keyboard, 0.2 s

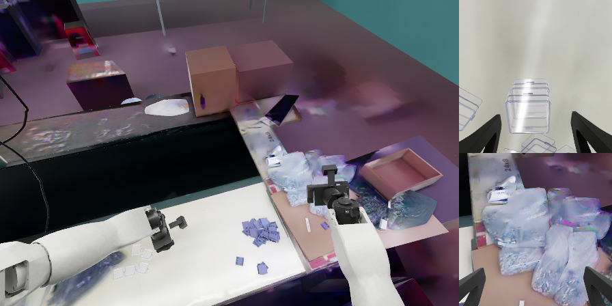R 342 720 435, 8 60 79, 99 -14 2, 89. L -259 933 306, 1 100 0, 47 0 -88, 64. Base. Camera 980, 0 77 63, 100 0 0

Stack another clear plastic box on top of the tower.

L> a3 r17 s1
